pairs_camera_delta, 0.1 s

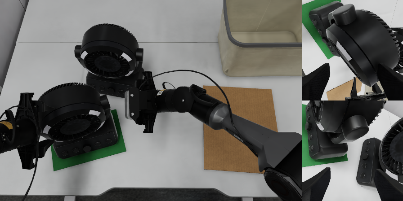R -56 7 765, -64 4 76, -1 -100 5, 70. L -251 60 640, 23 -7 97, 2 -100 -8, 75. Camera 854, -2 -45 -89

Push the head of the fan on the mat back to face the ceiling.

R: position x=-5 y=+18 z=+2 rotation rx=+3.0 ry=+0.5 rz=+8.1 grip=-1 | L: position x=+28 y=-15 z=-9 rotation rx=+6.8 ry=-1.9 rz=+3.9
